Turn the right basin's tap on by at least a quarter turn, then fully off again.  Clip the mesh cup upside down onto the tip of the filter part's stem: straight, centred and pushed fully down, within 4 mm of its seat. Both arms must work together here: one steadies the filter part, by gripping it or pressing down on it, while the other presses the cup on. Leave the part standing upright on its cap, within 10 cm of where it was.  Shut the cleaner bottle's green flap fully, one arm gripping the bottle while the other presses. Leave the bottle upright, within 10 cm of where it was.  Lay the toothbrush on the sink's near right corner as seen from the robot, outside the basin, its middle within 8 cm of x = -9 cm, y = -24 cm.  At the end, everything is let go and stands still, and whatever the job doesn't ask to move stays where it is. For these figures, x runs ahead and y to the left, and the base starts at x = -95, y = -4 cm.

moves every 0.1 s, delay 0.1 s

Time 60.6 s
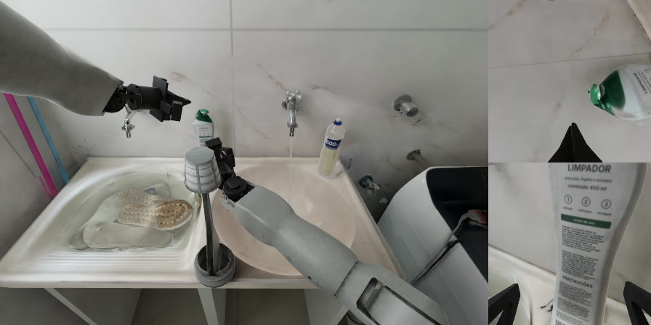C539 R471622410453508588588495548087e571624284 L461576414568538563473593474000e417490294 E500540

R528506487494500489500 L490495491
R529503481492497485500 L489496489
R536510478487497478500 L486493490
R544508475486496474500 L488492491
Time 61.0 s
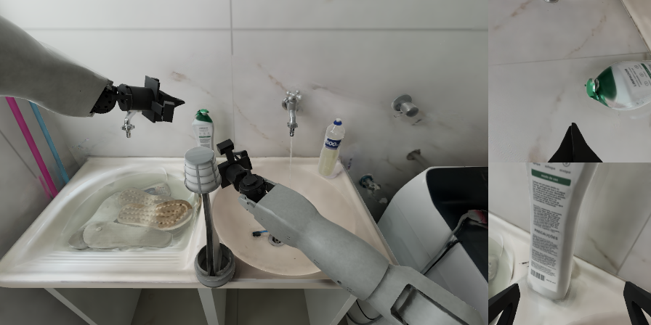C539 R483625403455529585585484551087e585623283 L457575411568538563473593474000e413488290 E500540

R554503482487498474500 L490494494
R554504483487498474500 L495497496
R548505479487496475500 L497499498e492503495
R544509478486494475500 L497500499e492504496
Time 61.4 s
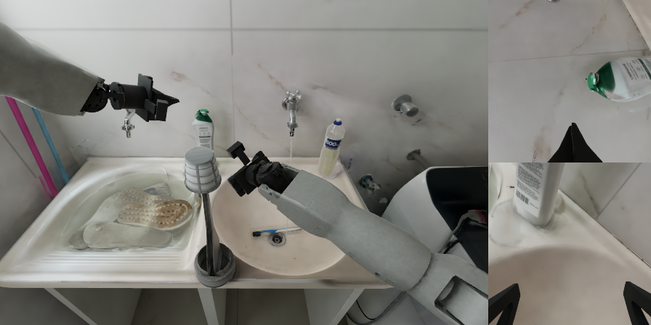C539 R501629394468559574573466559087e601614286 L455573409568537563473593474000e411487288 E500540

R550510480485493472500e557376549 L496501499
R557515481483488468500e549358551 L498500499
R568525477479484463500e542343550
R578542478475478459500e533346545
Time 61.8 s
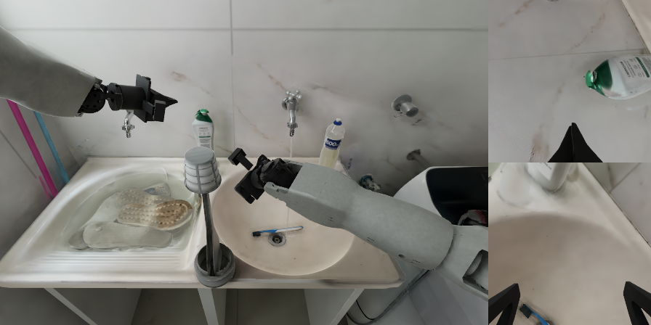C539 R504631389471570566563462568087e610599293 L454573408568537563473593474000e409487287 E500540

R587555478471472456500e524352542
R595567482469467455500e516372536
R602576487468462454500e509396530
R605578492468460455500e502420524
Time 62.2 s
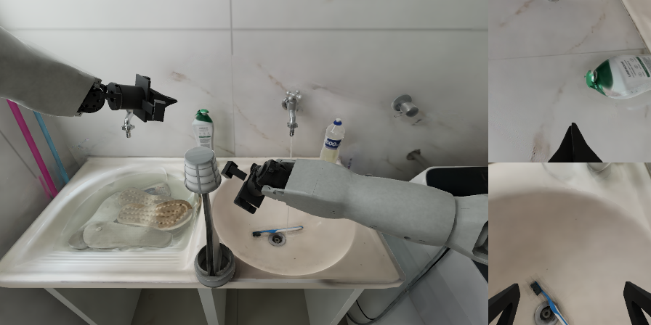C539 R503639382472581551542462582087e612584301 L454573408568537563473593474000e409487287 E500540

R603576495469460457500e494443520
R595567498472464462500e489462516
R584559498474468466500e485478513
R567546497479474472500e485491509
